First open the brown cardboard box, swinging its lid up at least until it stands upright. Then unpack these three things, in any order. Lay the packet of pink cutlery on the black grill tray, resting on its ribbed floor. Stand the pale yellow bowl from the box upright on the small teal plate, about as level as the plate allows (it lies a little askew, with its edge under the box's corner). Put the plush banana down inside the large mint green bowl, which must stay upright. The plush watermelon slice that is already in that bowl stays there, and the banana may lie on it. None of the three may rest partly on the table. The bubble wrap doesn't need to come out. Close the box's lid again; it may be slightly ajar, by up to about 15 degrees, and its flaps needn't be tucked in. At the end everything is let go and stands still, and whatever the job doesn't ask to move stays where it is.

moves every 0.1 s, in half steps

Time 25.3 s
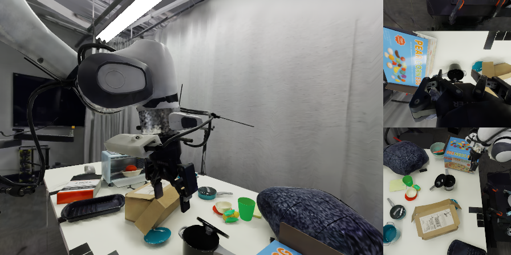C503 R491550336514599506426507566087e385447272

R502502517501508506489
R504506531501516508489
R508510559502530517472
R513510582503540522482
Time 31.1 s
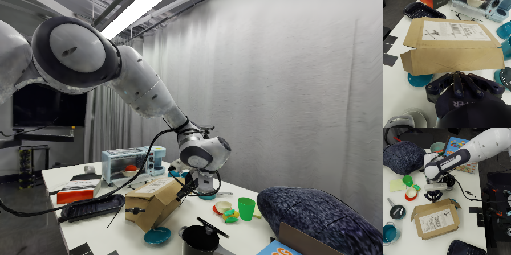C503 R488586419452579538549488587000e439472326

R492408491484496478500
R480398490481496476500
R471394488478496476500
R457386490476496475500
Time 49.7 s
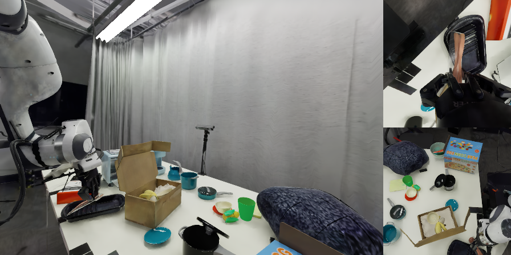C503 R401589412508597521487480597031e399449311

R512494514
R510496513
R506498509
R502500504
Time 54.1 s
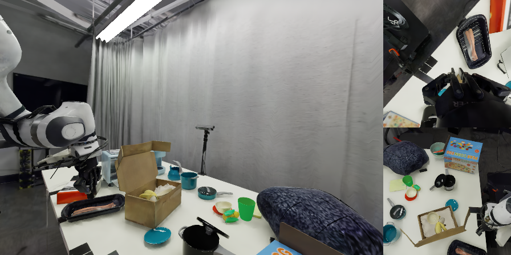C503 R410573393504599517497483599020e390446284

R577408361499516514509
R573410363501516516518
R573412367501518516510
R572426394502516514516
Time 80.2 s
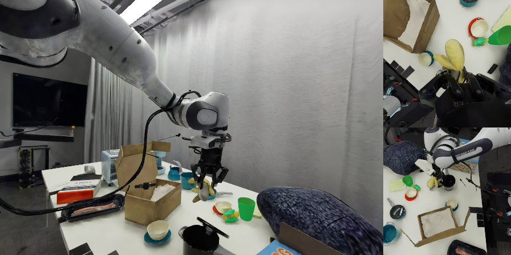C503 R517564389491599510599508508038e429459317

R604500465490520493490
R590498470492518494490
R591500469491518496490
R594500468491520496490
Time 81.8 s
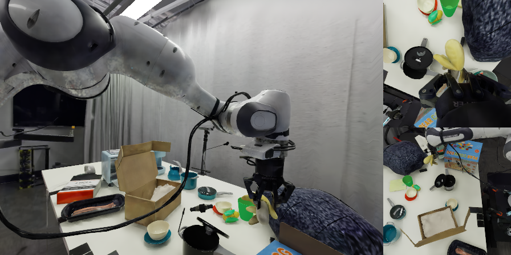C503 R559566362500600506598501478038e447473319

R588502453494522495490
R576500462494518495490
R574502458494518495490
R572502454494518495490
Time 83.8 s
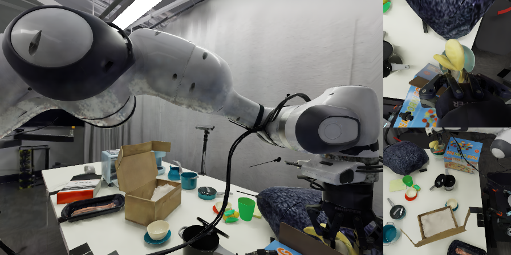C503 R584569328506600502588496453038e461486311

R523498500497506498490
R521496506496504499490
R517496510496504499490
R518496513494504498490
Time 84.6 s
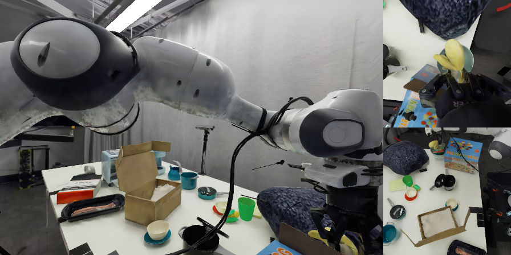C503 R586570327506600500587495451038e463489311

R507486508
R502490504
R500494500
R498500496
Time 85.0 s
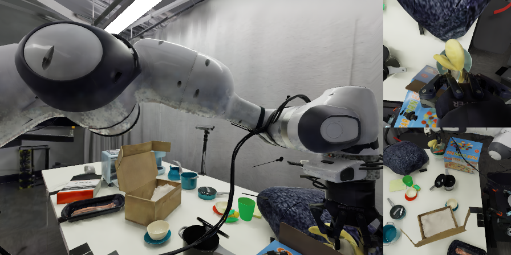C503 R588569328508600500587493451038e463489312

R497500498
R497502498
R496502499
R496502499
R496502499
R496502499
R496502499
hold
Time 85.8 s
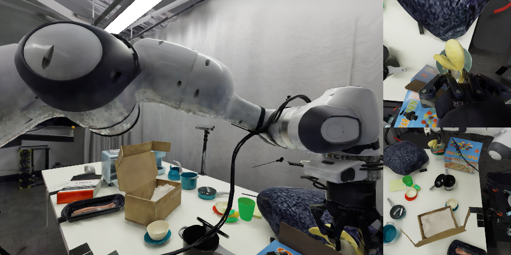C503 R587569328507600499587493451038e463489312

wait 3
R499496502
R499496502
R504512485502504501490
R506528469500510503490
R509552454498514503490
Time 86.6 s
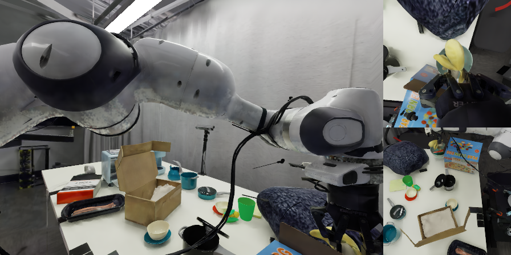C503 R587570326506600500586495449038e463490311

R513566452498514503490
R516564462497512500490
R518564479498508499490
R518558493498506496490
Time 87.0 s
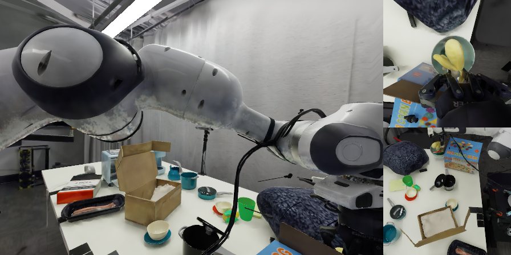C503 R586578320503600499583497445038e465492310

R517548500498504496490
R516542502
R515538504
R515534504
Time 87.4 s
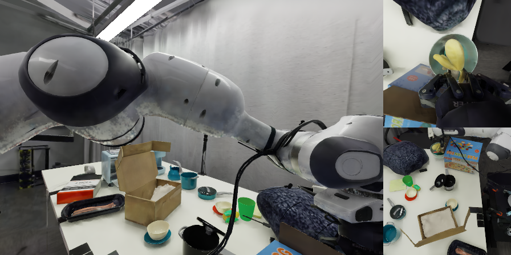C503 R587584320503600499583496444038e466494310

R515528504
R515526504
R515526504
R515524504
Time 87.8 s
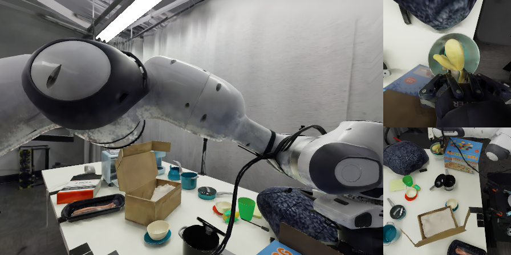C503 R587586320504600499583496444038e466495310

R515524504
R515524504
R515520504
R515516504
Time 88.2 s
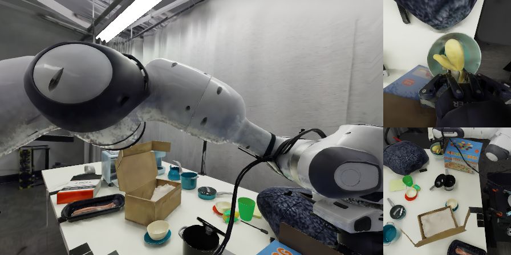C503 R587588320504600499583496444038e466496311

R515514504
R515512504
R512510504500502497525
R510508503500502497525
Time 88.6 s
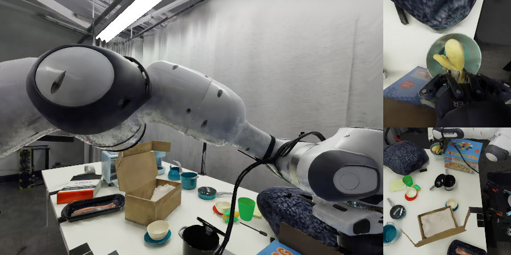C503 R588589320505600498582495444040e467496311

R509504502500500497525
R507500500500500500519
R504498501500500500510
R503496500
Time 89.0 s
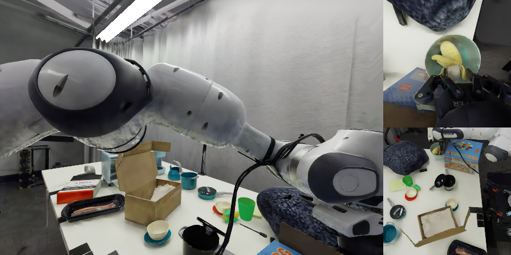C503 R589589320506600498582494443063e467497311

hold
hold
hold
hold
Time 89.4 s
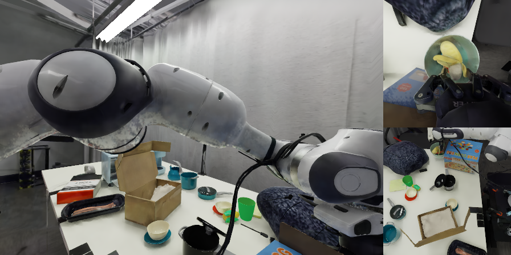C503 R589589320506600498582494443063e467497311

R496500499
R496500502
R496500502
hold
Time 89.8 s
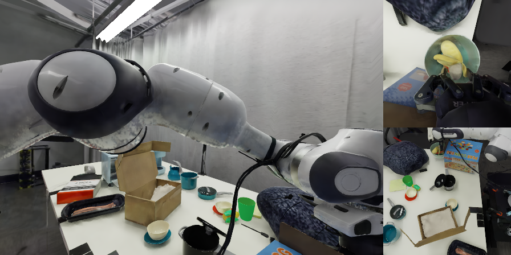C503 R589589320505600498582495443063e467497311

hold
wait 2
R502472501
R503444502
R499404514500496500500
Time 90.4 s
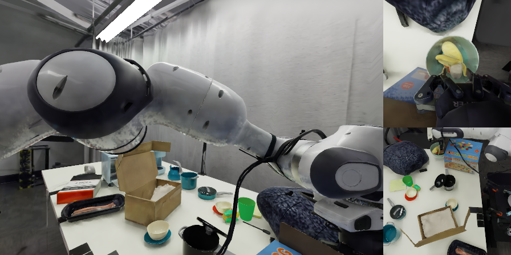C503 R589586321505600499583495444063e467497310

R495370524500494500500
R479368554497482500465
R464376581496472499466
R450410590494466501460
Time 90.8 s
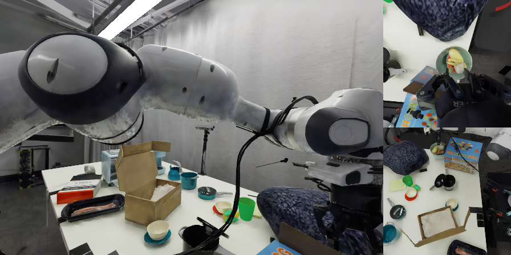C503 R588568330505600501586496450045e465493311

R441442588493466502460
R437462577493466502460
R447478547493474502469
R436480535493474502478
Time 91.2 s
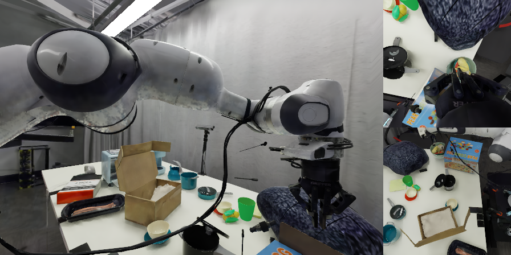C503 R582562344505600501593496462007e461488316

R424478531493472502488
R412472537494468501500
R420474530496472499500
R416474532496472499500
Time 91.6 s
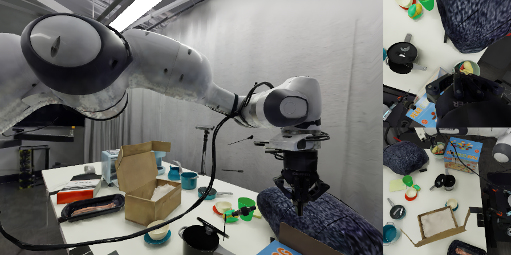C503 R574558351503600500596497474000e455482318

R410476530496472499500
R404478531498468499500
R416482522498474499500
R412482524497472498500
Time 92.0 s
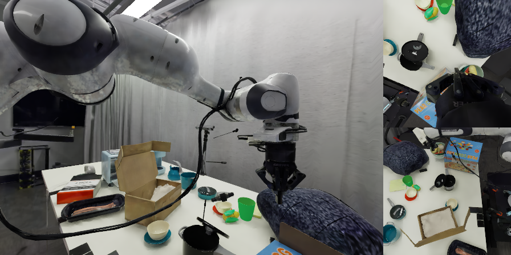C503 R564555358502600500599498485000e448474319

R409482524497470498500
R403480529498468496500
R415484523498472496500
R412482524498472496500
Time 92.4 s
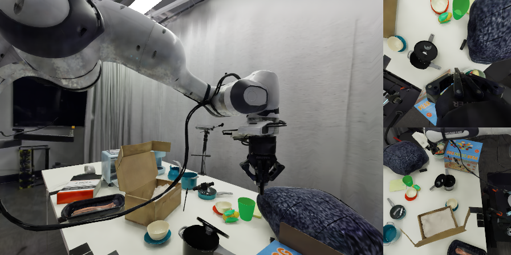C503 R553551364502600500600498497000e441468318

R409482524498470496500
R404482528498468496500
R417486520498472496500
R416484522498472496500
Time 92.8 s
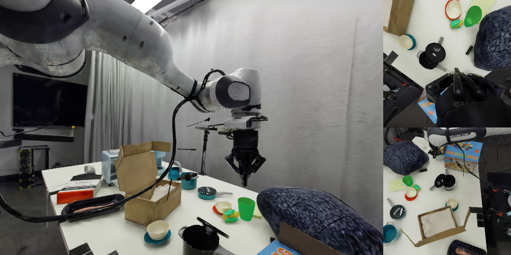C503 R543548371501600500600499508000e435463317

R415484523498470496500
R408482529498468496500
R422486521498472496500
R418486523498472496500
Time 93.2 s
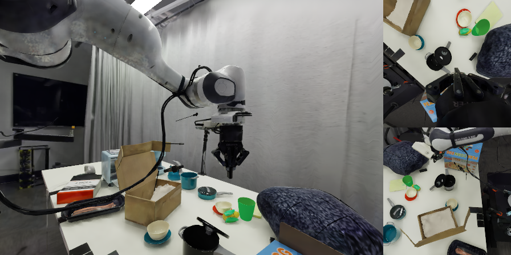C503 R533545377501600500598499520000e430459315

R416486522498470496500
R408484526498466496500
R421488518498472496500
R417486520498472496500
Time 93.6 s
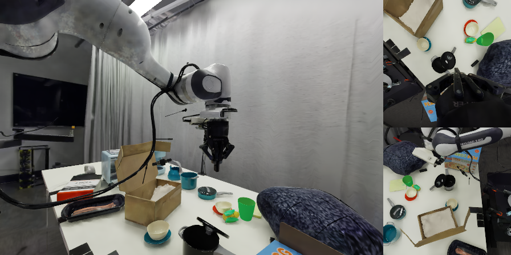C503 R523542384500600500595499531000e425456314

R416486519498470496500
R408484523497466498500
R421488515497472498500
R418486516497470498500
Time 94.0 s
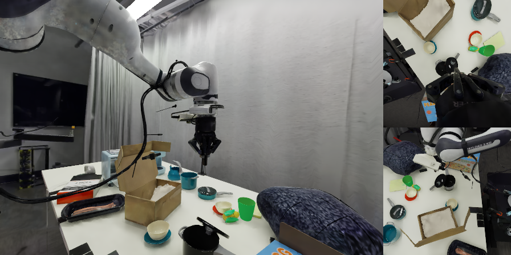C503 R513538391501600501591499542000e421454312

R415486516497470498500
R407484520496466499500
R420488513496472499500
R418486513497472498500
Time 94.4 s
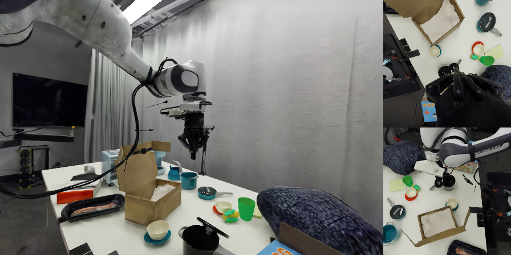C503 R502535397500600501585499553000e417452311

R419486514495470496500
R411486518495468496500
R423490512495472496500
R422488514495470496500
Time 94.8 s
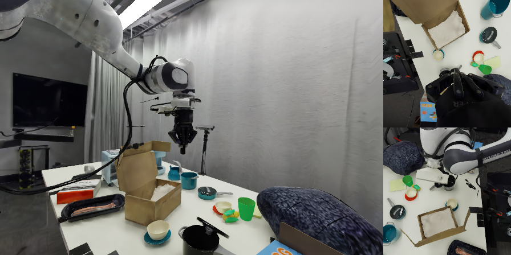C503 R492532403500600501578499562000e414451310

R420488513494470498500
R414486518494466498500
R429488511495472496500
R428486516495472496500
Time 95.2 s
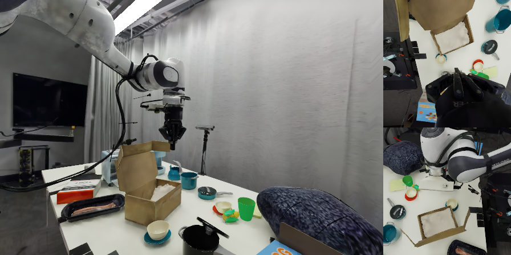C503 R481529409499600501570500571000e412451310

R428484519495470496500
R422482524495468496500
R436484519495472496500
R436484522496472495500
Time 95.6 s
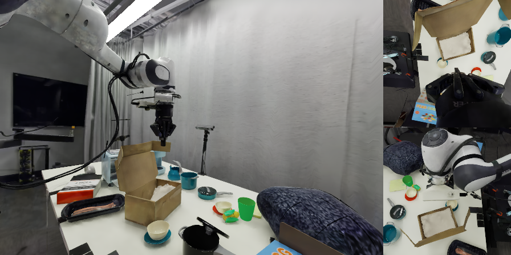C503 R470526414498600500561501579000e410450310

R434484525496472495500
R426482529496472495500
R439486521495476496500
R438488523495478496500
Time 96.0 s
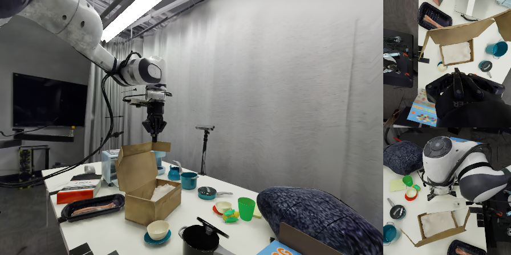C503 R459524420498600500553501585000e408450311

R435492526496478495500
R429494534496478495500
R441498528496482495500
R439502531496484495500
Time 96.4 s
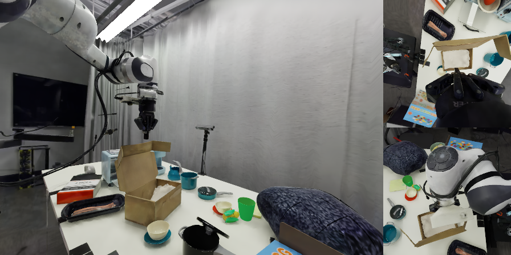C503 R448521425497600501546501589000e406450312

R436506535495488494500
R428506539495488494500
R440506533495492494500
R443508532495494494500
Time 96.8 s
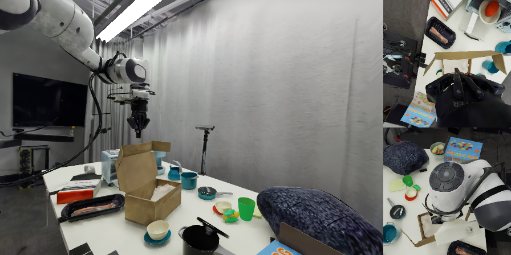C503 R438521431497600500541501591000e405451315

R451510528496498495500
R457510528496498495500
R460510523496498495500
R468508519495498494500
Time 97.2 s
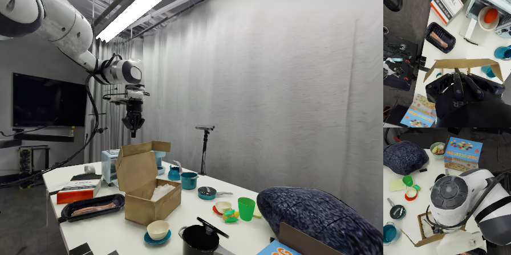C503 R431521435496600500541501591000e404452317

R475508514496500492500
R479508512498500493500
R483508510498500493500
R484508508498500493500
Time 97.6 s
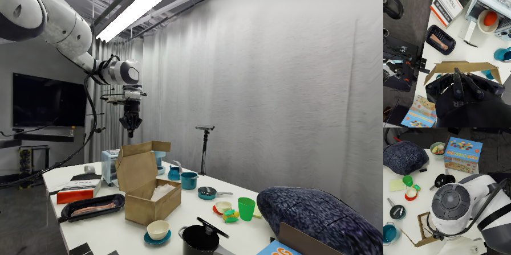C503 R427522437496600500541502591000e404453319

R484508508498498493500
R484510508498498493500
R487510508498498493500
R492508504496500492500
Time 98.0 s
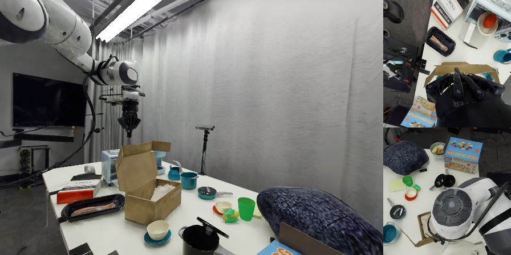C503 R425522438496600500541502591000e404453320

R496508502496500492500
R500508500498500493500
R500508500498498493500
R500508497498498493500
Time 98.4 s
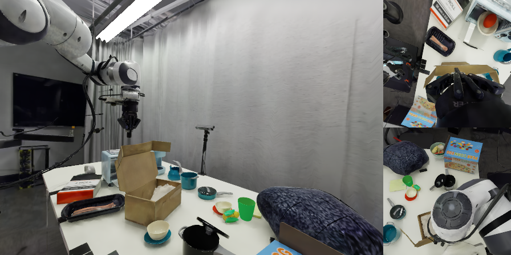C503 R425522439497600499541502591000e404453320

R500506497498500493500
R498504499
hold
R502502497
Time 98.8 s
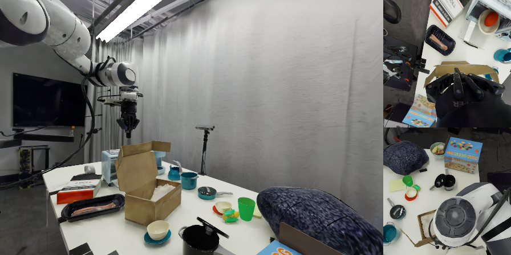C503 R424523439500600498541501591000e403453321

R505500496
R505500496
R501500498
hold
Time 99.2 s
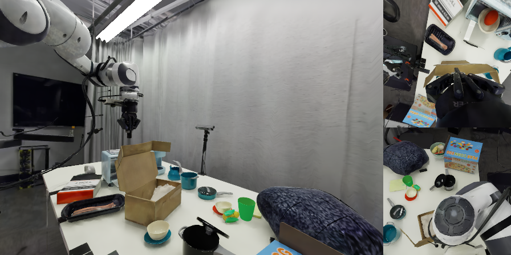C503 R425523439500600498541501591000e403454321

R497500498
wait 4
R503524510
R506550522
R515574534
R525592544
R521574538
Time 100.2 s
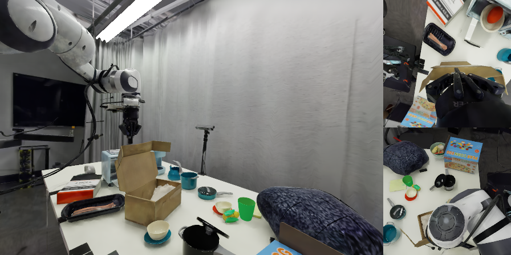C503 R426532441499600496542503591000e404455324

R546550519
R567526501
R561508496506496499500
R572504484507496500500
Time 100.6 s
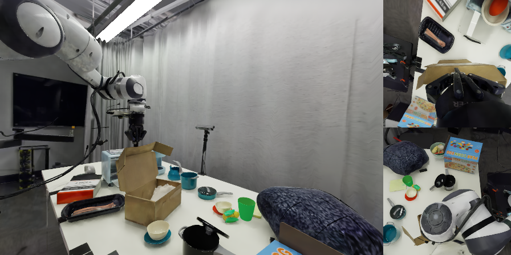C503 R433537441500600496542504591000e406457327

R577504478507496500500
R583506470506496502500
R588512463506496502500
R587518461506496502500
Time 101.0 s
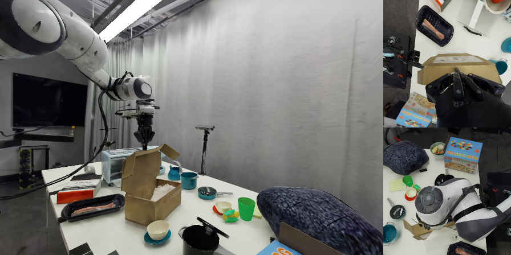C503 R446538437500600495542504591000e409457325

R582522461506498502500
R576532462506498502500
R572540464508496503500
R570544467508496503500
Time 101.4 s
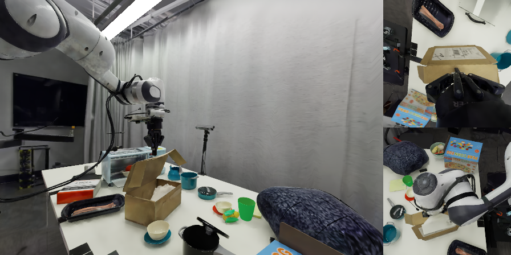C503 R459542431501600495542504591000e412457324

R567554468508496503500
R562560471508498503500
R558566473508498503500
R553574480508498503500
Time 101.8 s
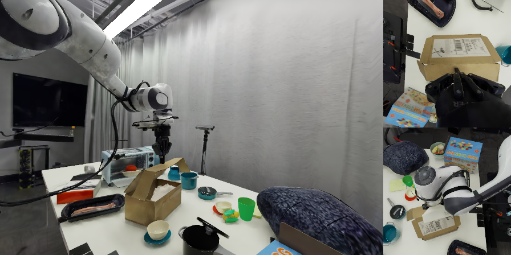C503 R469550425501600495541504591000e414457323

R550582483508498503500
R545580486508498503500
R538584489508498503500
R533584492508498503500
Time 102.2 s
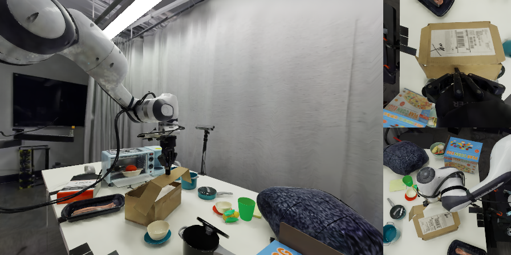C503 R476562421501600495542504591000e417459325

R525576496508498503500
R518568499508498503500
R513552502509498504500
R509540504509498504500
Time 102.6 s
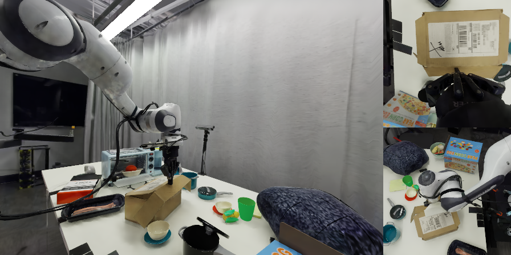C503 R479571420501600495541504591000e419461327

R508528506508498503500
R505522506508498503500
R504516508508498503500
R504510508508498503500
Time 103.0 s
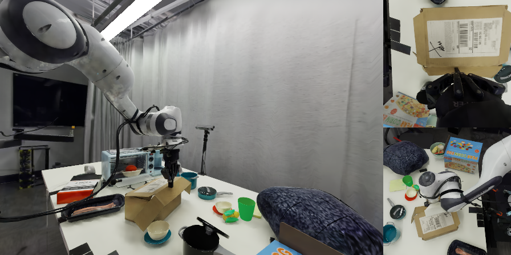C503 R480574419501600495541504591000e420461328

R504486508508498503500
R503464510508498503500
R503428510508498503536
R501398508508498503536
